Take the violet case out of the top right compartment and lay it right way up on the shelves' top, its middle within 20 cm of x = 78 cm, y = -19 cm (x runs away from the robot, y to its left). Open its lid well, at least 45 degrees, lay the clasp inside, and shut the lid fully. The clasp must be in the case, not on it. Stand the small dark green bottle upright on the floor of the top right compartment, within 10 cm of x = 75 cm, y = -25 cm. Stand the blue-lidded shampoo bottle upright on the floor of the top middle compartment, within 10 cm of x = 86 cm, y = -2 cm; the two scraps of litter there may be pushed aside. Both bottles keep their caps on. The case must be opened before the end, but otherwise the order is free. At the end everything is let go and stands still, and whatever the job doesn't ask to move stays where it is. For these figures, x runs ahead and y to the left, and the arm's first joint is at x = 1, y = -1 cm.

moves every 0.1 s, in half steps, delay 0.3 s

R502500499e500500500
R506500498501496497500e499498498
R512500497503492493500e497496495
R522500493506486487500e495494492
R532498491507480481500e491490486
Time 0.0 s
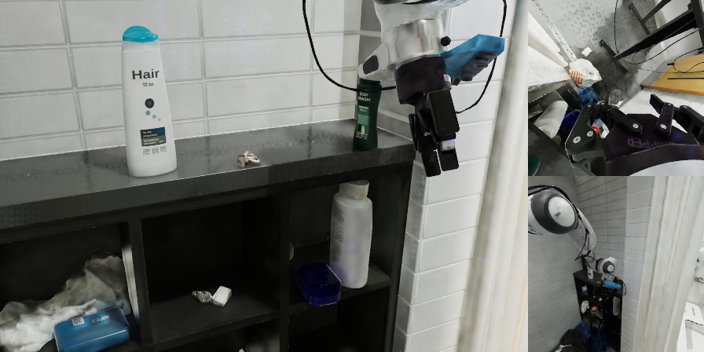C521 R565562406517588455489457411088e596425355

R537496488510476475500e490488480
R542492488513474473500e488482477
R547484489516470469500e489478471
R551478494519466467500e490472466
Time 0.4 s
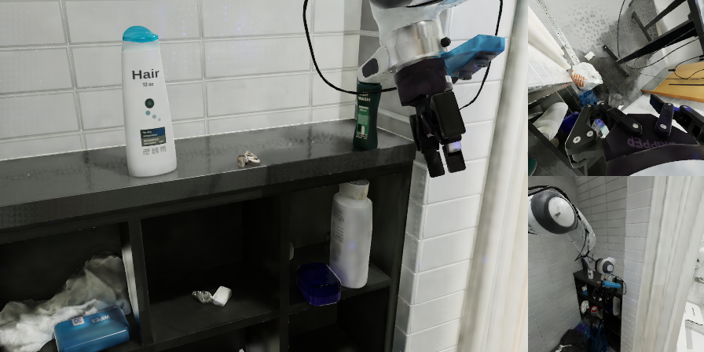C521 R569563406527587459494459409088e595425354

R552470500522462467500e492468460
R551462506524458466500e492464458
R545456512528454466500e493462455
R540450518531450466500e493462452
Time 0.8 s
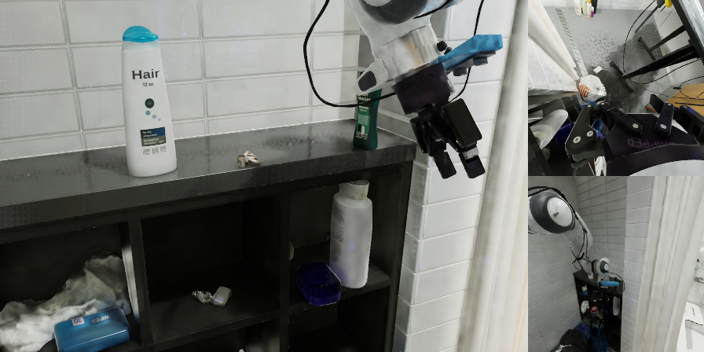C521 R575563406547584472504466406088e593424352

R531446523532448468500e494460449
R520444528534444471500e497460447
R509440532535442473500e499460446
R495438534537438476500e501460445
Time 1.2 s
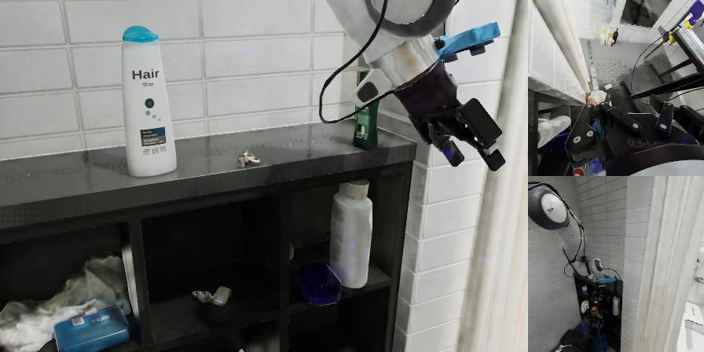C521 R581558410565576497523476406088e591422347

R481436533537436479500e502460444
R465434531537432484500e504460443
R452434528536432486500e507460444
R437434521533430489500e510460444
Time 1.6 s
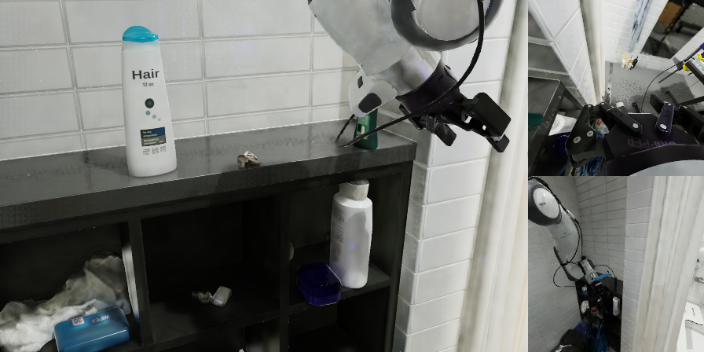C521 R580551417572562531550486414088e589418341

R428436513531430492500e511462446
R417440503527430495500e514462447
R410442493527430497500e515464448
R404446480523430499500e517466449
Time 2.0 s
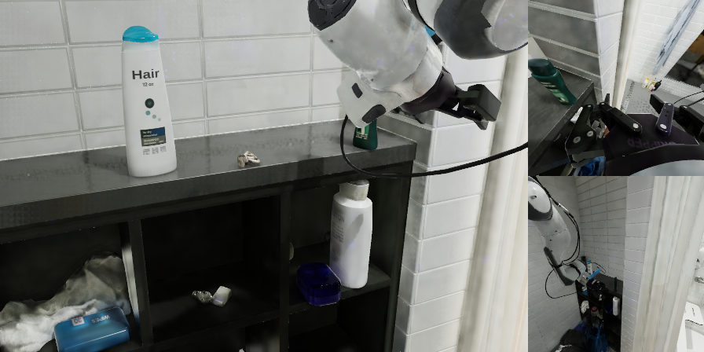C521 R570543422559548565577493436088e588415335

R403452469520430502500e518466451
R402456460518432503500e519468452
R405460451514436503500e522470456
R410466443512440504500e521470458
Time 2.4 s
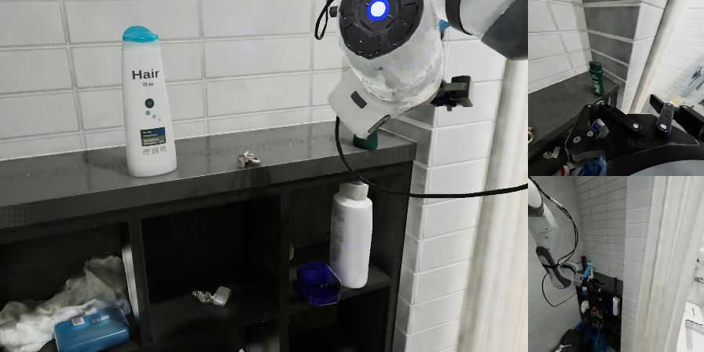C521 R554536422531536588595497468088e588412330

R417470439508444505500e523472462
R424472437506448506500e524474463
R433476436503452505500e524474466
R443478439502456503500e524476471
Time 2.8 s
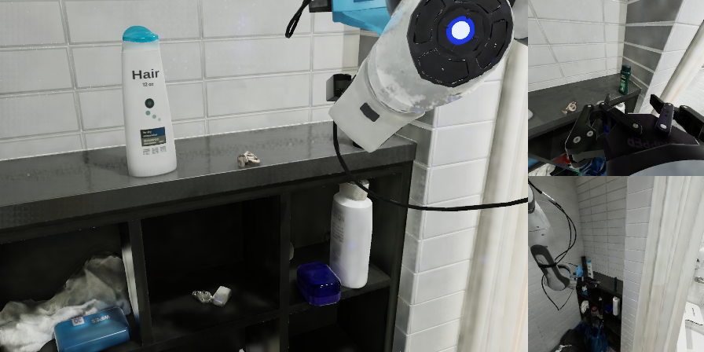C521 R538533415501529596600498499088e588410325

R455480443502462503500e523478473
R465482451500468504500e523480476
R477484460498476504500e520482480
R486486471498484504500e520484483
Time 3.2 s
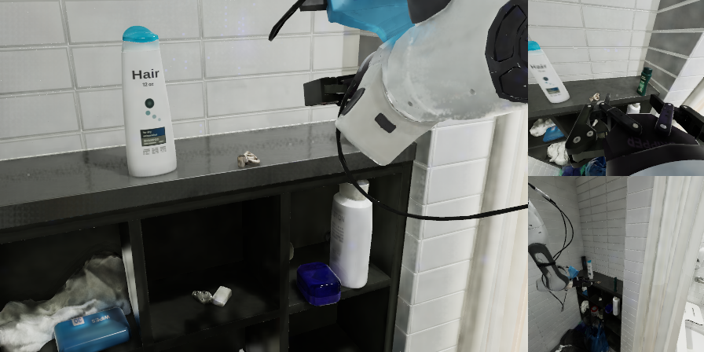C521 R527531407479526594597498522088e589408322

R494486480498490504500e518486487
R501486487498494504500
R504488491498496504500
R505488492
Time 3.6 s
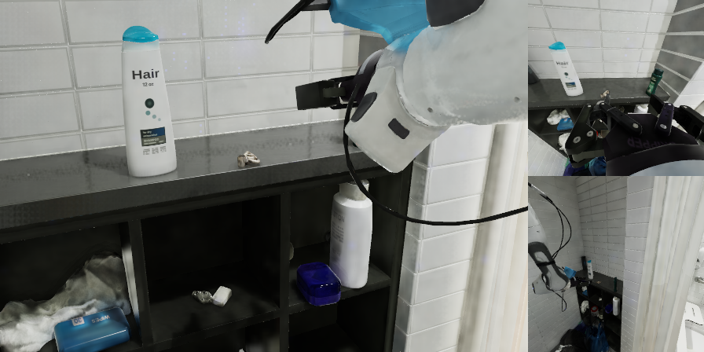C521 R524531403471525592595498531088e590407320

R503488493
R503488493
R504490495
R502494496
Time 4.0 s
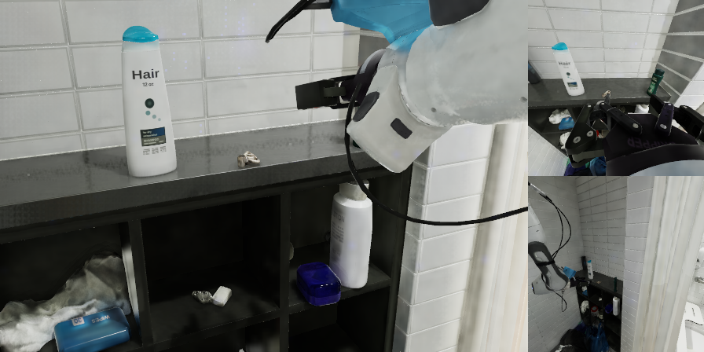C521 R524530402469525592595499532088e590407320

hold
hold
R498504501
R498504501
